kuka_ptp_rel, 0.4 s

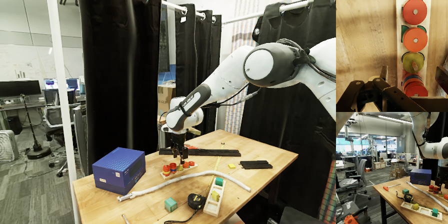R joints -15 40 6 -94 -6 134 -80, 677 -117 60, 0 -2 -100, -96 29 0, 67. Camera 136 473 532, 70 -67 -24, -69 -72 -2

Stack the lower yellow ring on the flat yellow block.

PTP_REL {A1 0.00, A2 1.52, A3 0.00, A4 -0.72, A5 -0.29, A6 2.35, A7 0.11}
GRIP(66.7)
